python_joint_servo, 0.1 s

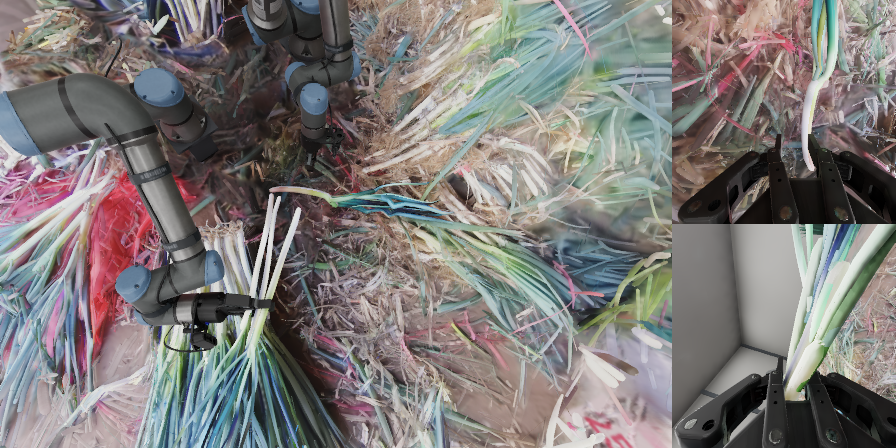R joints -109 -125 -90 -118 200 -81, 693 -373 438, 58 80 15, 31 -4 -95, 22. L joints -105 -108 -141 -8 82 -58, 369 -5 158, 18 -19 -97, 65 -71 26, 36. Camera 779 -277 1342, -16 17 -97, 62 79 4
right.servo_j([-1.894, -2.176, -1.563, -2.067, 3.488, -1.406])
right.gripper.move(0.022)
left.servo_j([-1.827, -1.882, -2.465, -0.143, 1.431, -1.019])
left.gripper.move(0.036)

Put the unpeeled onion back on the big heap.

right.gripper.move(0.021)
left.servo_j([-1.831, -1.887, -2.460, -0.148, 1.434, -1.022])
